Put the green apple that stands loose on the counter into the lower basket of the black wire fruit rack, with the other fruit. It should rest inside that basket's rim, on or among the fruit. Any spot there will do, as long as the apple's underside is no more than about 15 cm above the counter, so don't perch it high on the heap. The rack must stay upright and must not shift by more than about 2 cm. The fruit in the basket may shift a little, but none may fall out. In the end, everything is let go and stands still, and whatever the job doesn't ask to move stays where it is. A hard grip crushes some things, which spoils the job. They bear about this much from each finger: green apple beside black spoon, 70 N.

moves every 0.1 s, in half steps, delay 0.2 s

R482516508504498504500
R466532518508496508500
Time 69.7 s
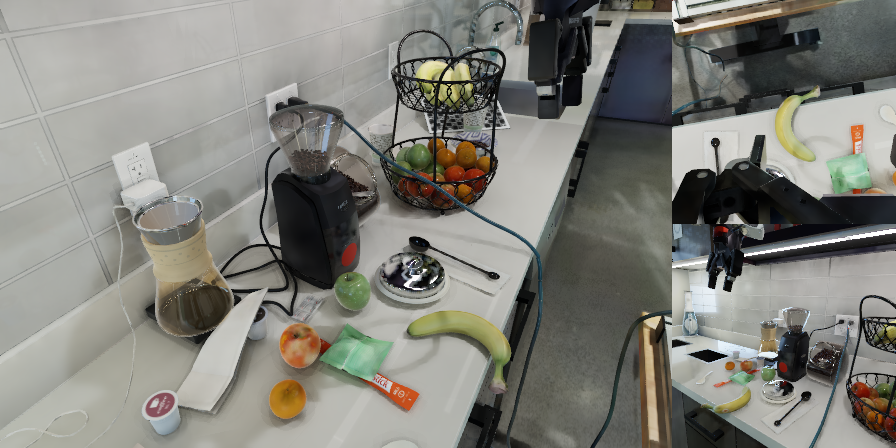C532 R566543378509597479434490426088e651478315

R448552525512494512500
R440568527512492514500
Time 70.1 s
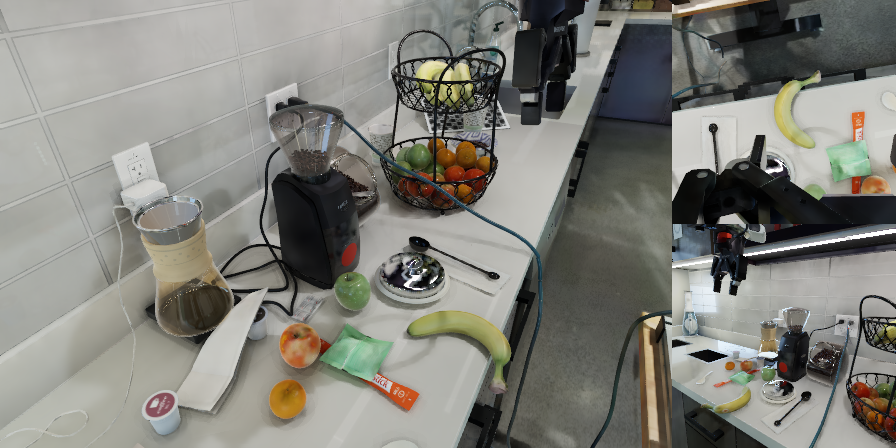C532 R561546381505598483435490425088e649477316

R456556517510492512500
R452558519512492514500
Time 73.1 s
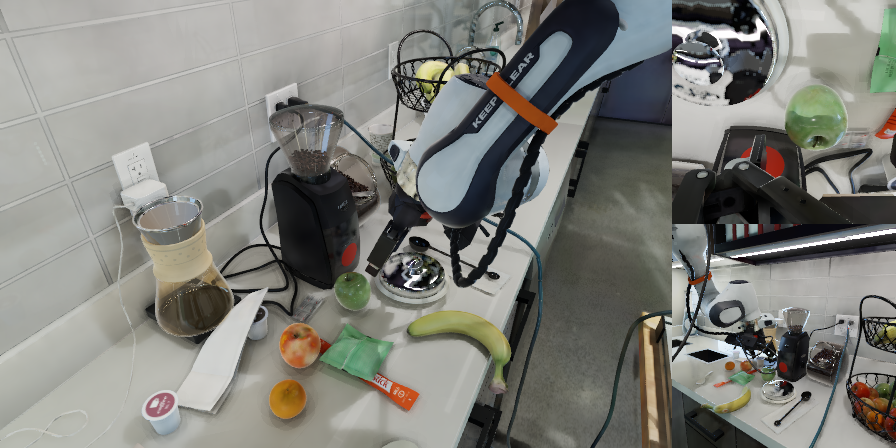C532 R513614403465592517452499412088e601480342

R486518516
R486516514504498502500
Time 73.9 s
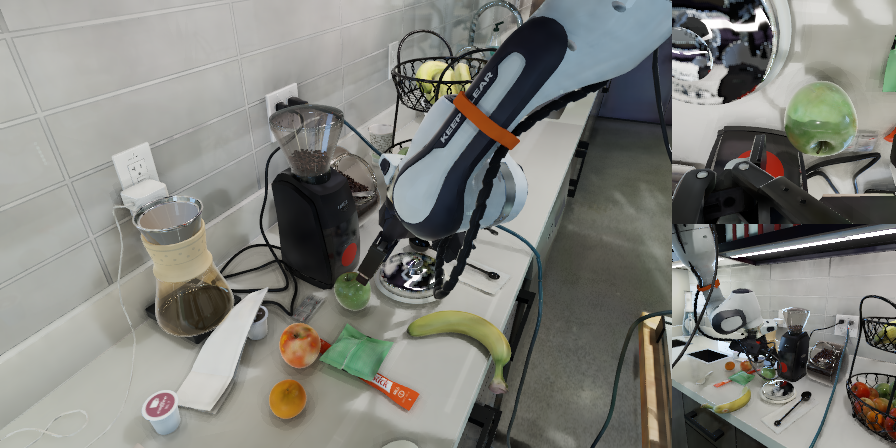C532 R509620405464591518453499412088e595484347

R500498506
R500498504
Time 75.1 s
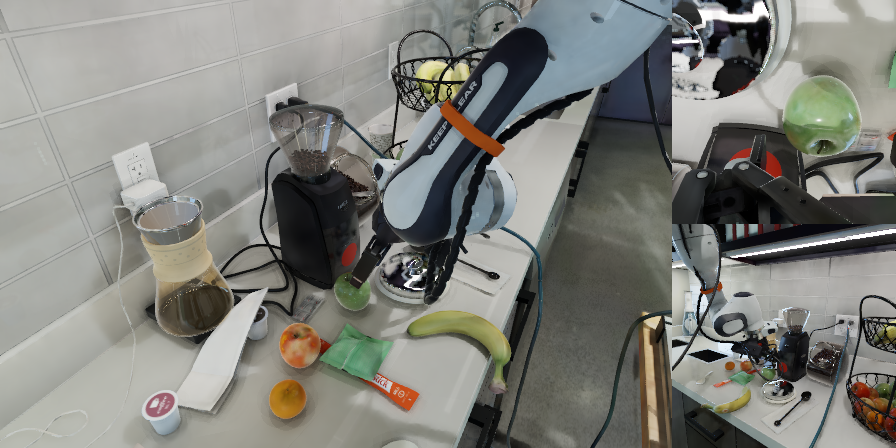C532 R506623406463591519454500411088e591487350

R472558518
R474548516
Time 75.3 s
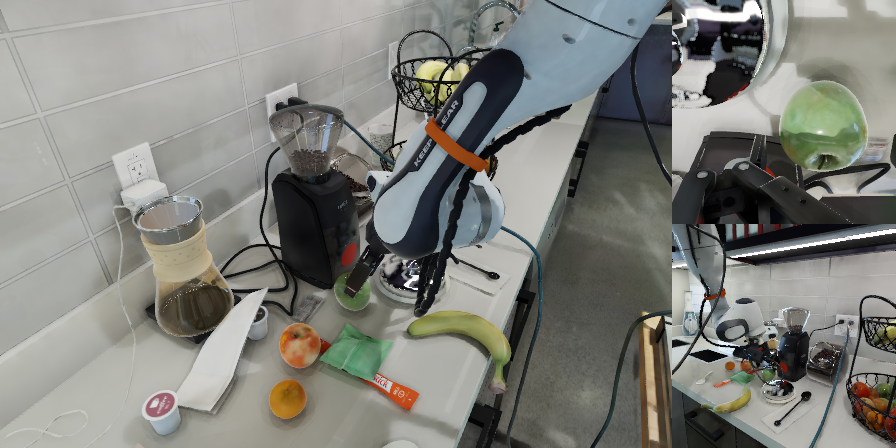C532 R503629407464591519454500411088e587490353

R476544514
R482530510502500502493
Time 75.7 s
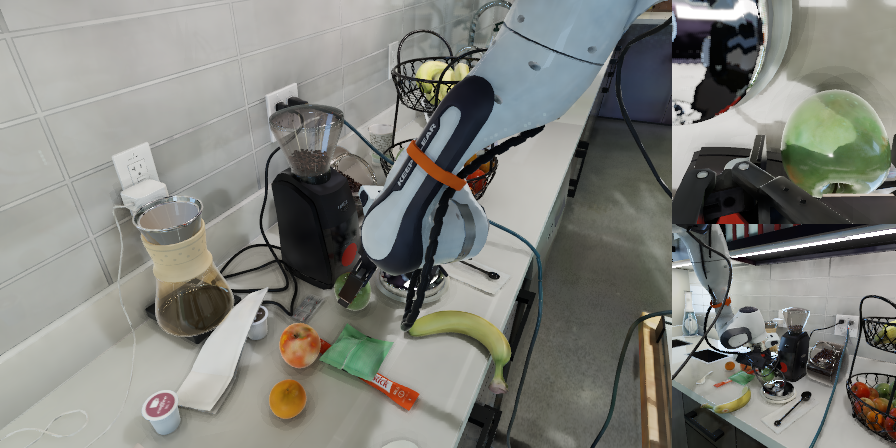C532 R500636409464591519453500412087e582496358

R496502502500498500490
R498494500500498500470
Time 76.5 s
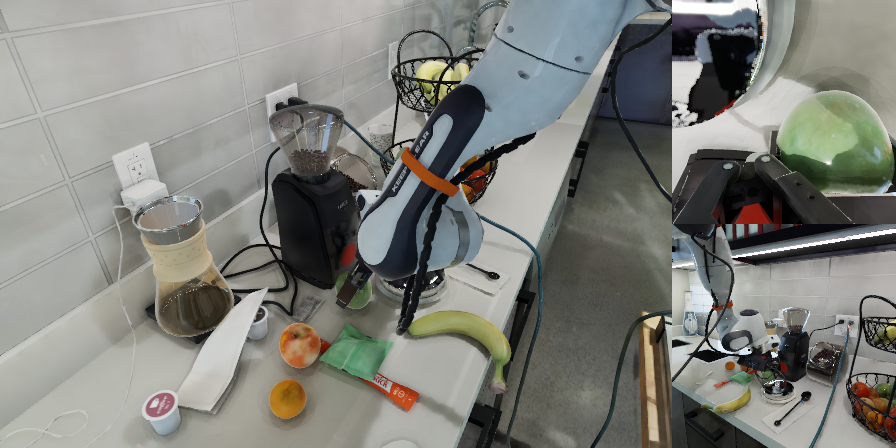C532 R499638410463591520453500412068e581497359

R570366489500498502490
R604360491500496502490
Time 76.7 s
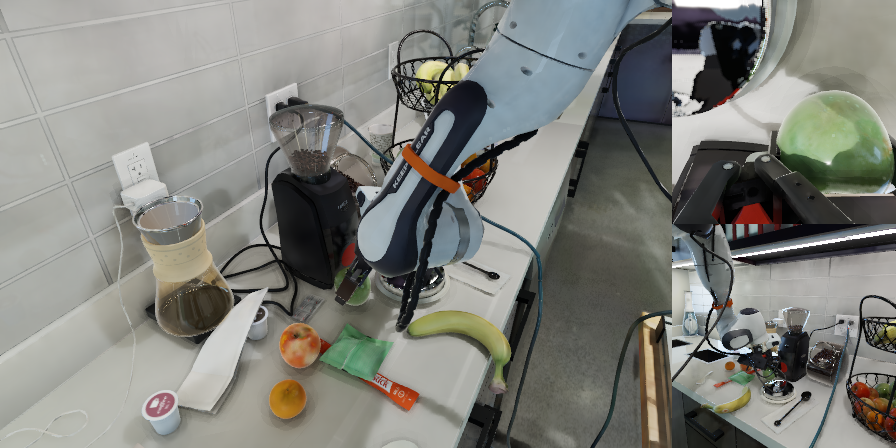C532 R499635411462590521453501412068e582496359

R594392485
R608402489498496502490
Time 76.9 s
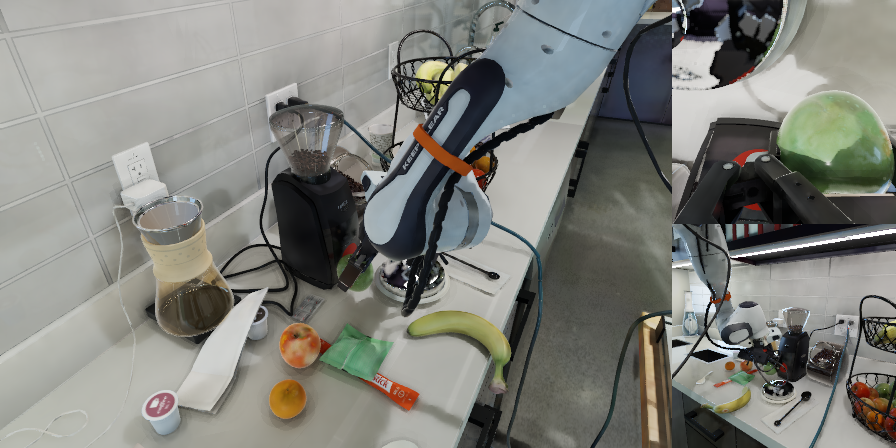C532 R501627412460589522453501412068e588491356

R608422493
R608430499498494502490
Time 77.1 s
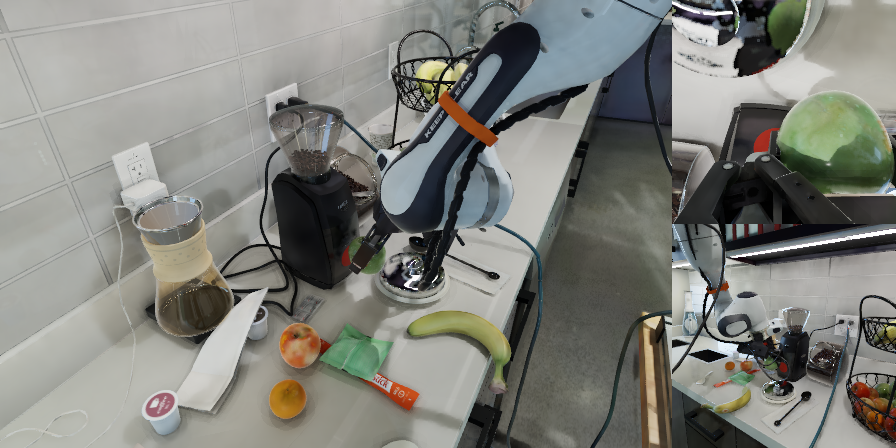C532 R507618413459588523453501412068e595486353

R606436507500494502490
R578448499500494502490
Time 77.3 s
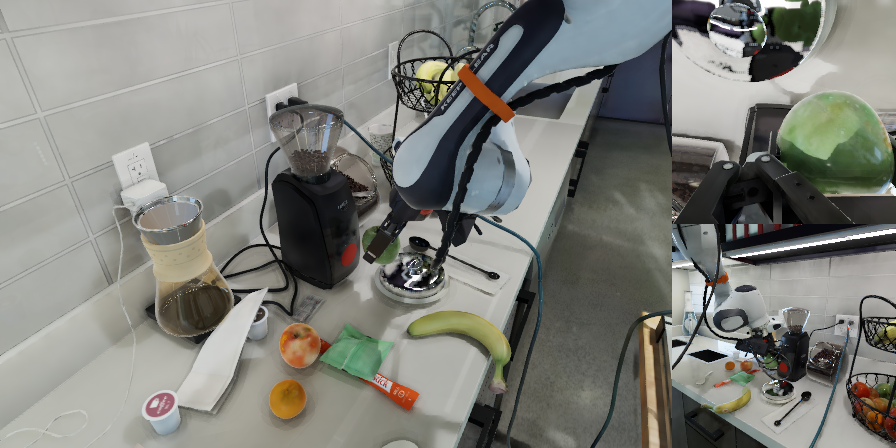C532 R514614414458588523453500412068e601482351

R572452503500494504490
R574456505500494504490
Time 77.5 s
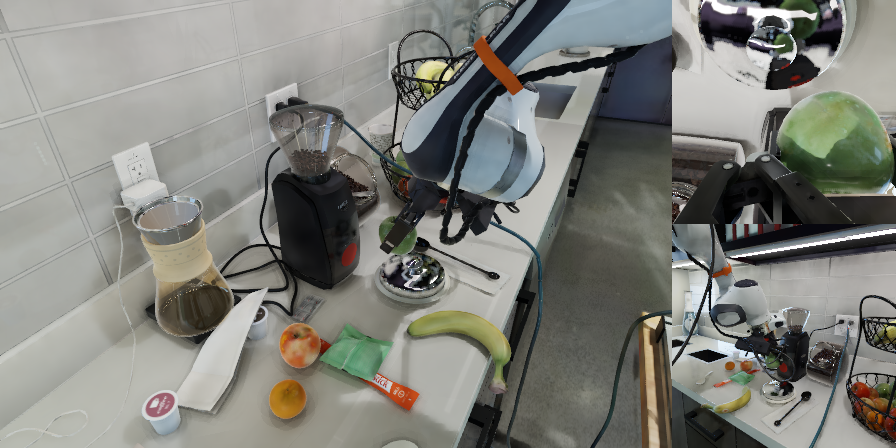C532 R522611417458588523453501412068e606480348

R582454513500494506490
R566458509500494506490
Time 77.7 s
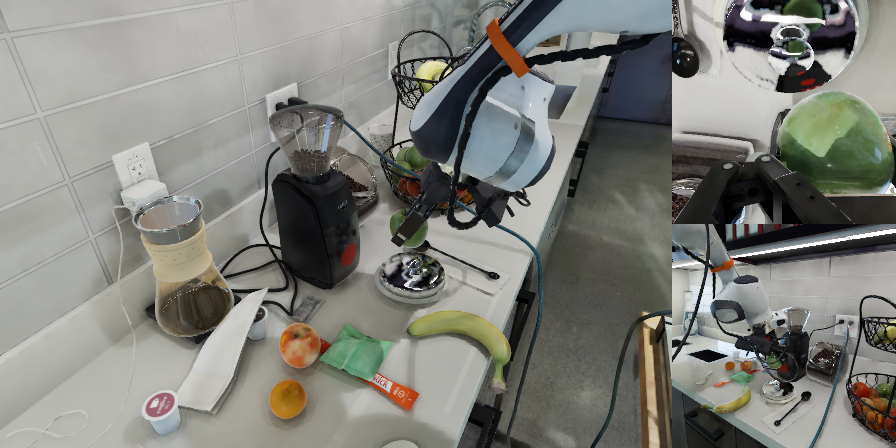C532 R526609418457587523454501411068e608479345

R568458515500494506490
R572458517500494508490
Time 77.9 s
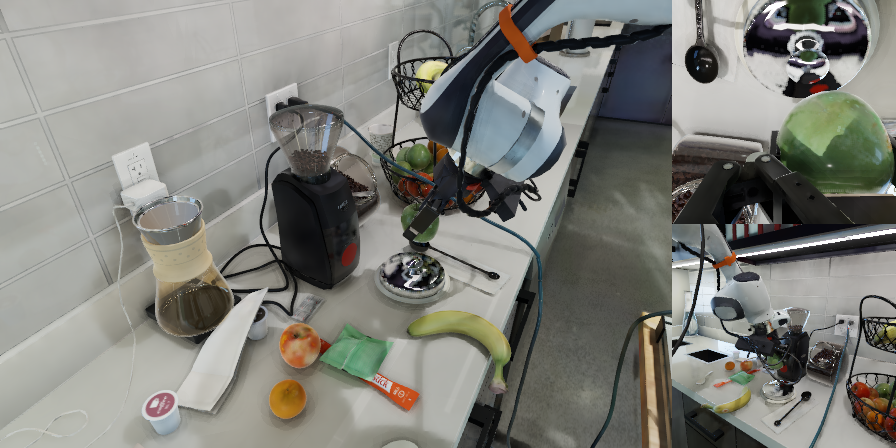C532 R532607420456587523455501411068e610477343

R580458523500496508490
R564462515500496508490
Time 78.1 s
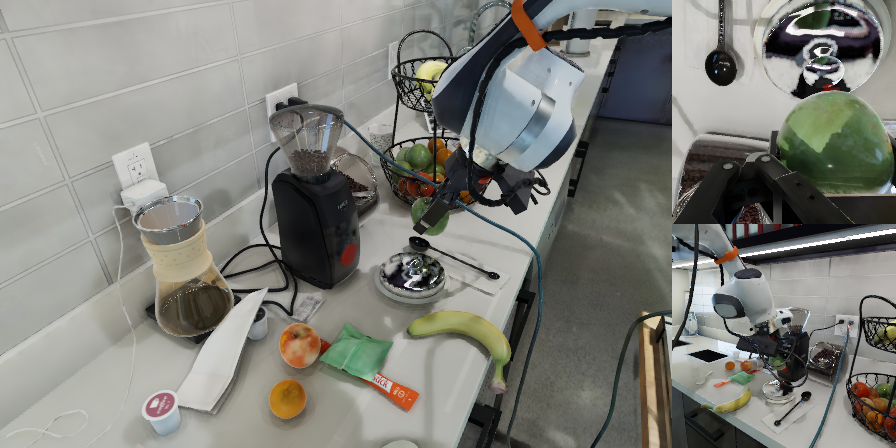C532 R537605423455586523455501410068e612477341

R564464519500496508490
R564464521500496508490
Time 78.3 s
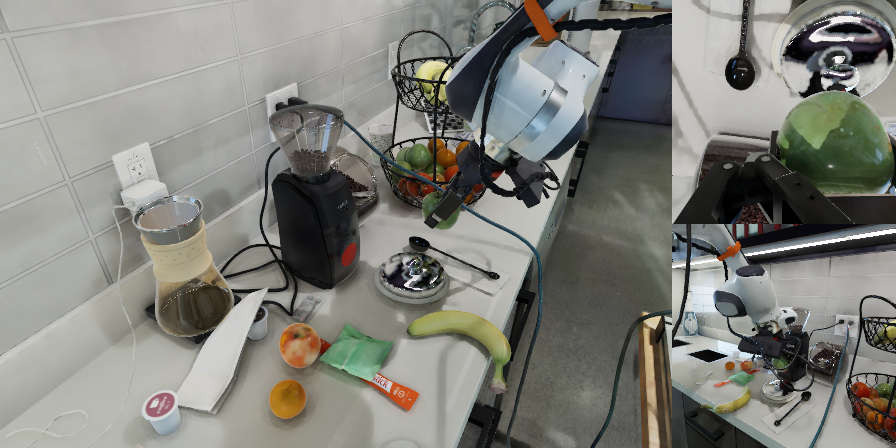C532 R542604426455586524456501410068e614476339

R574464527500496510490
R560468519500496510490
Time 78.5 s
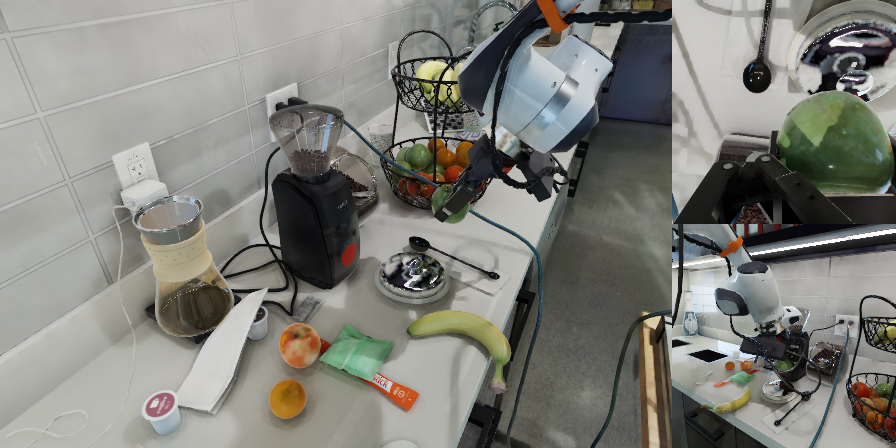C532 R547603429454585524456501410068e616476338

R560468523500496510490
R560468525500496510490
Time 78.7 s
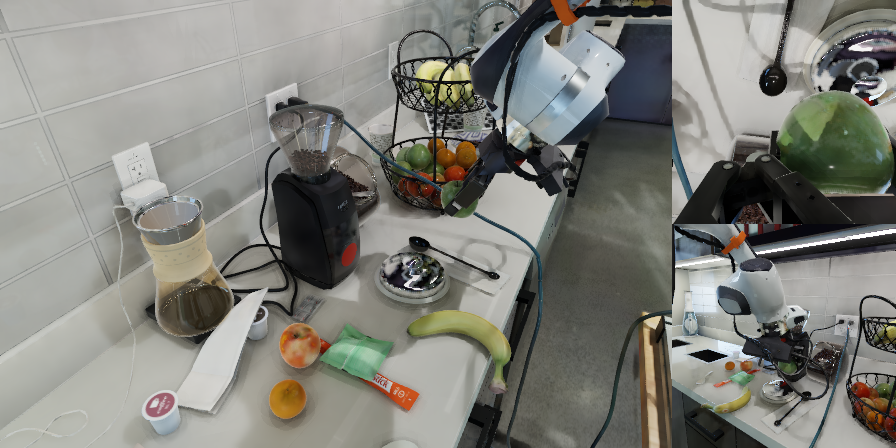C532 R552602432453585524456501410068e617475338

R566466533500494510490
R552468525500494510490
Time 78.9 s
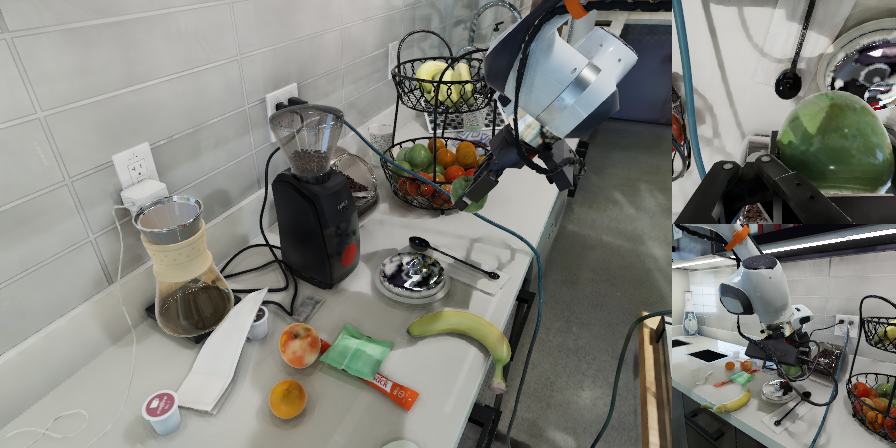C532 R557601435452584525456501410068e618475338

R552466531500494510490
R554468537500494508490
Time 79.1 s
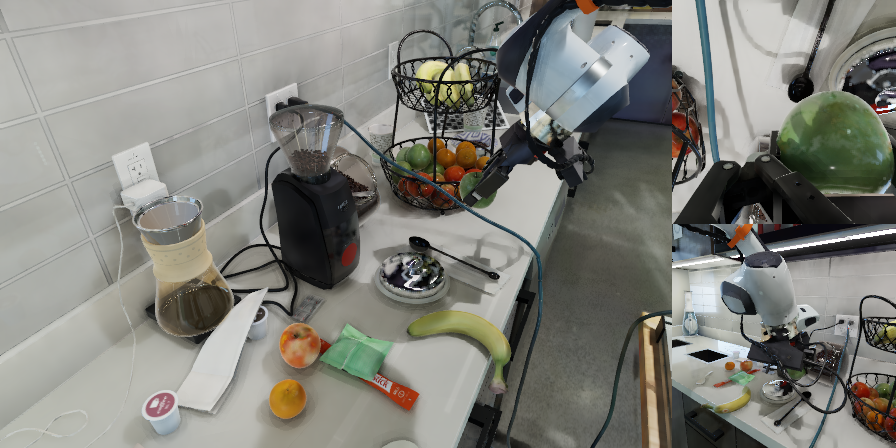C532 R562601438451583525457501410068e619475338

R561468545500494508490
R548472535500494508490
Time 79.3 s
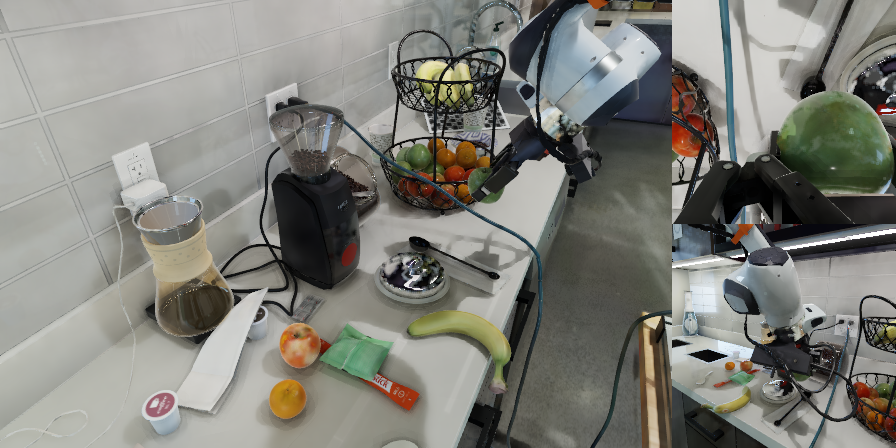C532 R567600441449582525457501410068e620475338

R549476539500494508490
R549480545500494508490
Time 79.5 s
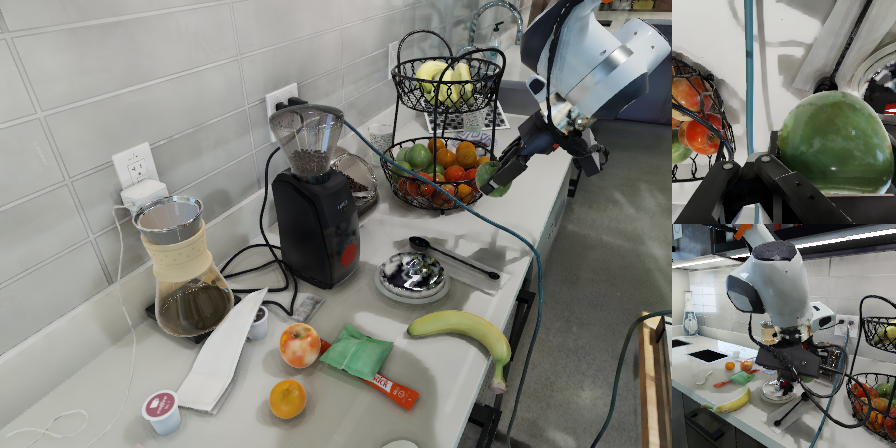C532 R572598445448582526457501410068e621475339

R557484555500494508490
R545486545498494508490
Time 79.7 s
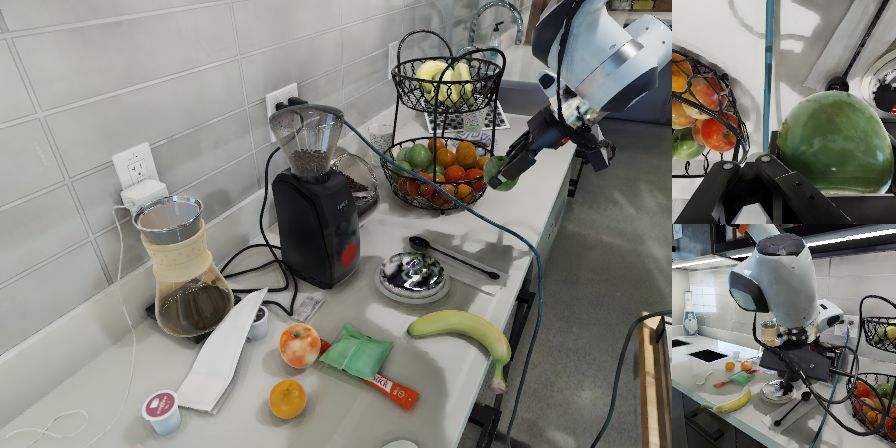C532 R576597448447581526457502410068e622475340

R547488549498494508490
R547488553498492508490
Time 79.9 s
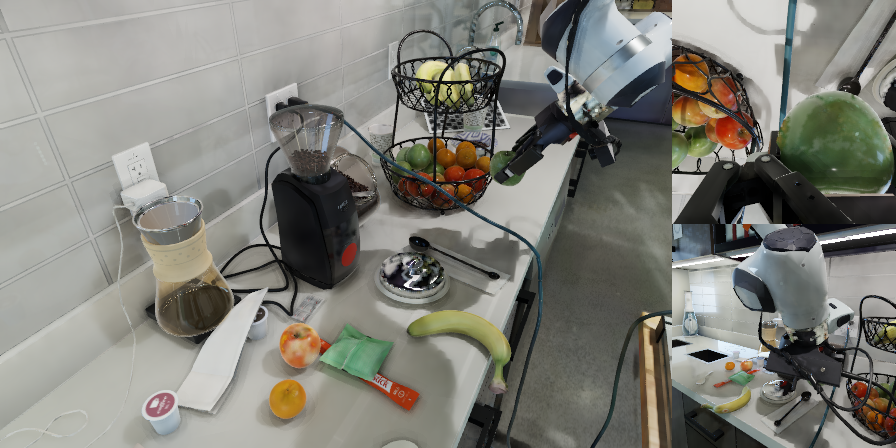C532 R580596452446580527457502410068e623475342

R553488561498492508490
R543488549498494506490
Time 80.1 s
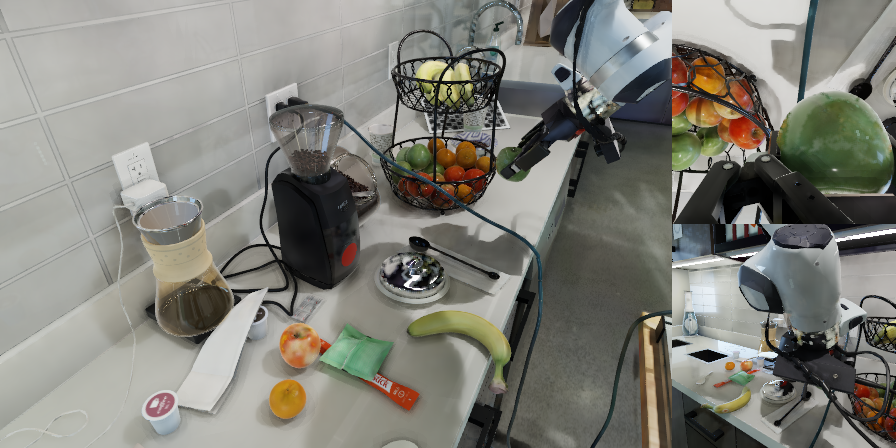C532 R584596455445579527458502409068e624476344

R543490553498494506490
R543490557498492506490
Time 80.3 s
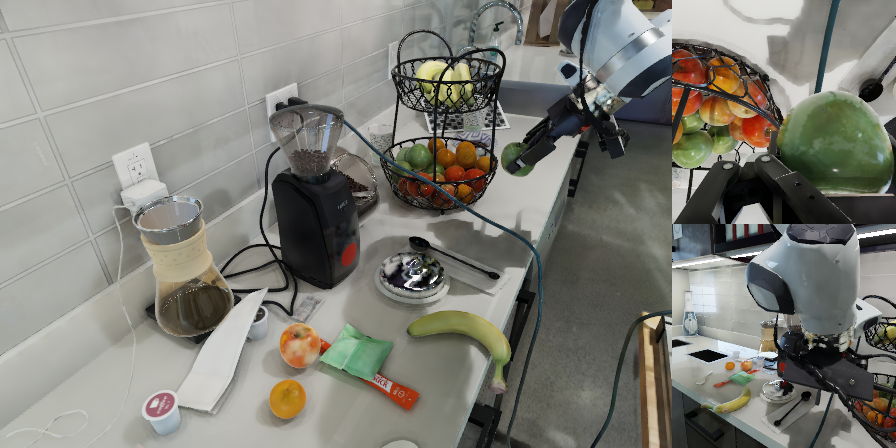C532 R588595460444578527458502409068e625477347

R549488565498492508490
R541490553498494506490
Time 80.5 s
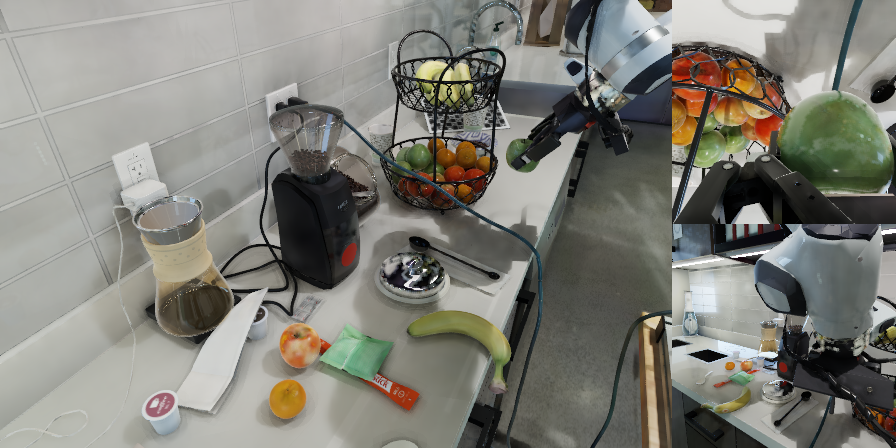C532 R592595464443577528458502409068e626477350

R541492559498494506490
R539494563498492506490
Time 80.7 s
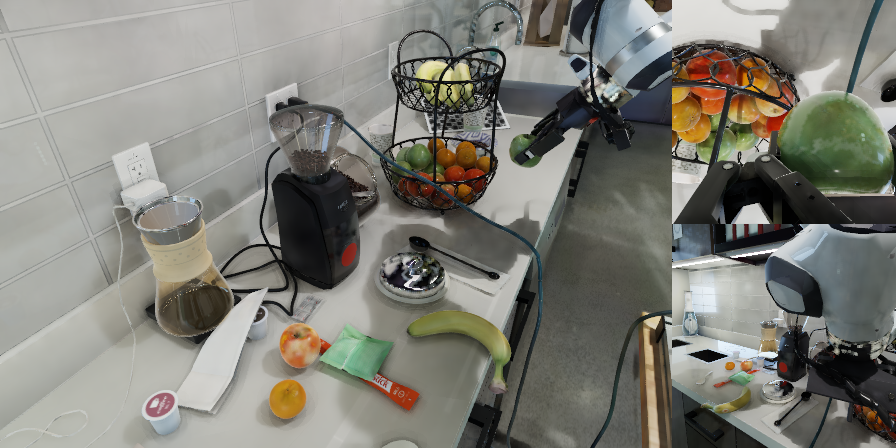C532 R595594469442576528459502409068e626478354

R543492573498492508490
R535492556498492506490
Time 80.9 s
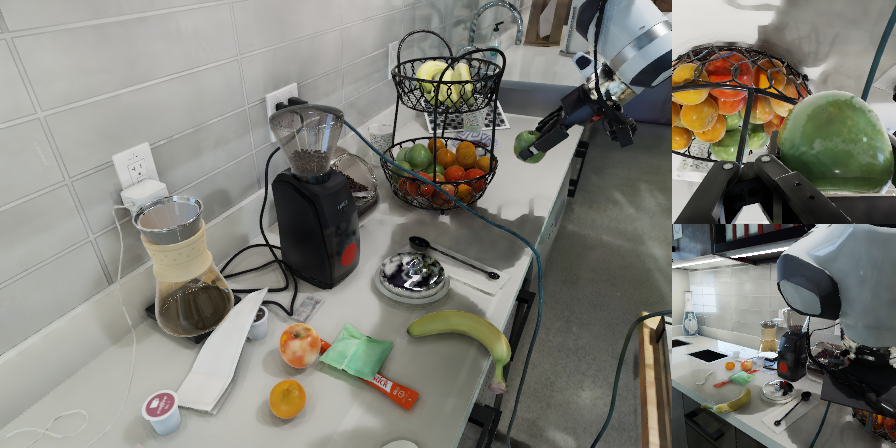C532 R599594473441576528459502409068e627480357

R535494562496494506490
R531496568496492506490
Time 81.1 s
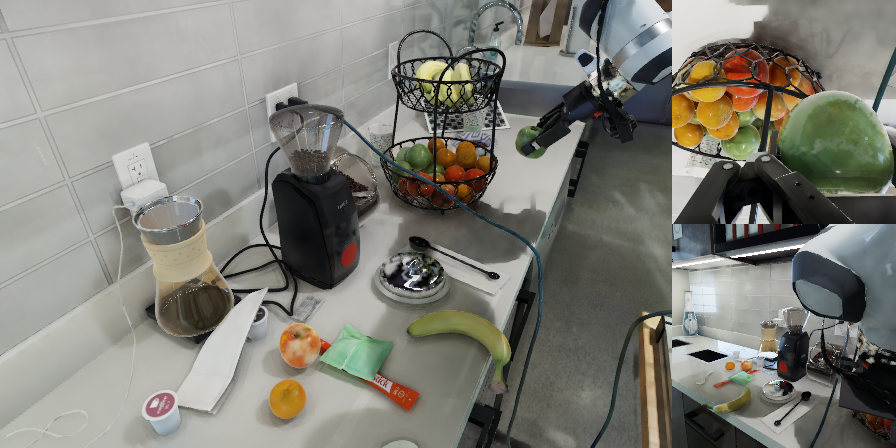C532 R602593478440575529459502409068e628481361

R531494578498492506490
R525496562496494504490
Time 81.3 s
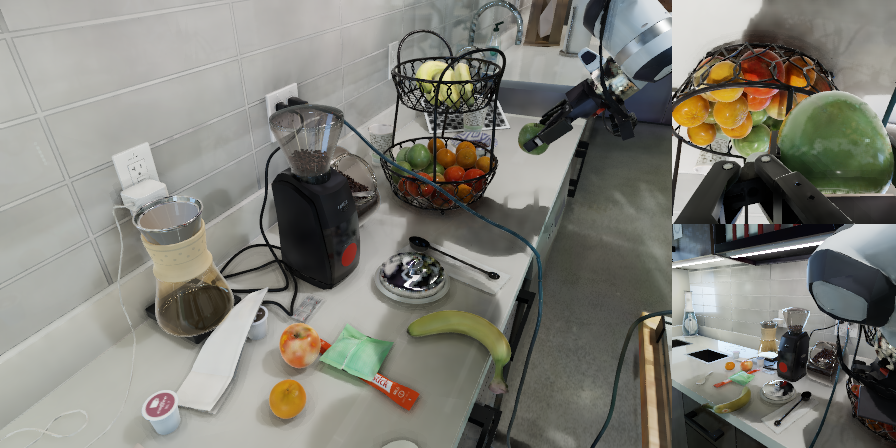C532 R605593483439574529460502409068e629483365

R521498566496494504490
R515498572496494504490
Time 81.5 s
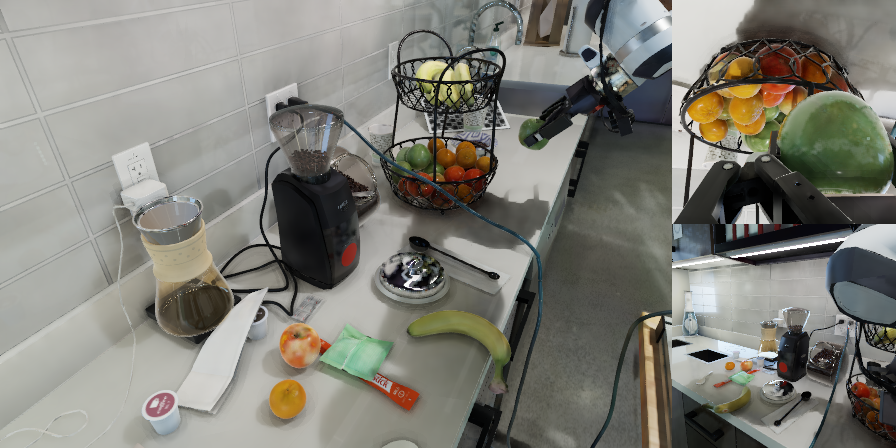C532 R607593489438573529460502408068e630486369

R513496578496494506490
R511496564494494504490
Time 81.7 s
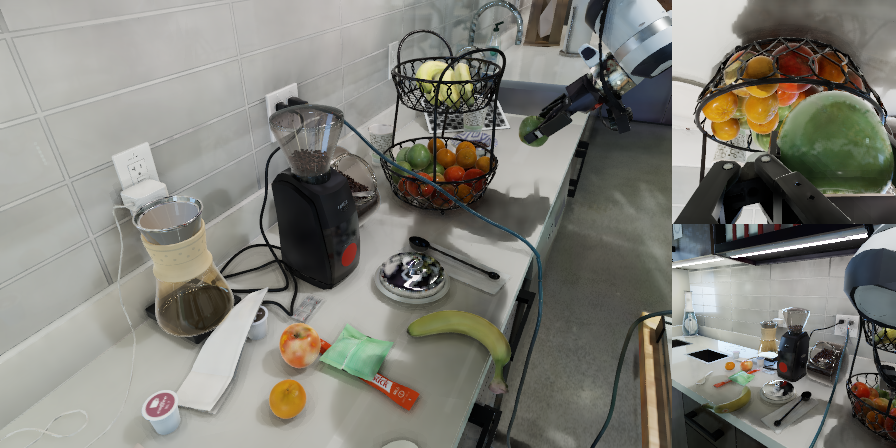C532 R608593494437572529460503408068e631488373

R507500558492494504490
R501500548492496504490
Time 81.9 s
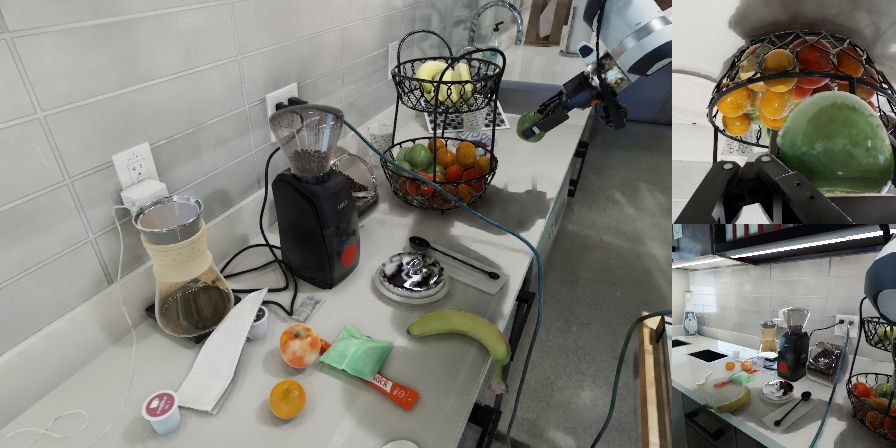C532 R609593500436571530461504408068e631491377

R497498542490496502490
R496498536490498502490
